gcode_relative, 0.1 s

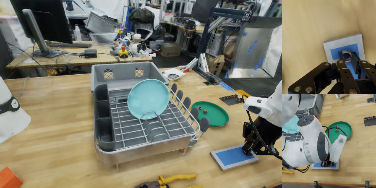R 323 61 32, 0 0 -100, -98 21 0, 18. Camera 125 539 480, 79 -20 -58, -21 -98 5

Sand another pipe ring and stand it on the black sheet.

G91 G1 X-1.5 Y7.4 Z-2.4 A0.0 B0.0 C0.0 S0.0
